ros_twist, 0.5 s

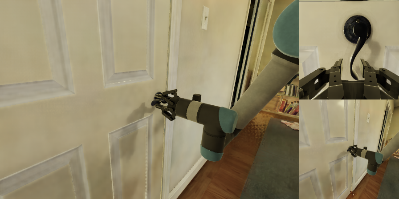R 791 75 146, 100 -2 0, 0 0 -100, 34. Camera 418 568 353, 62 -72 -31, -75 -66 1

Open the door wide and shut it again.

twist: {linear: {x: 0.005, y: 0.003, z: -0.001}, angular: {x: 0.00, y: 0.00, z: 0.00}}
gripper: {position: 0.000}
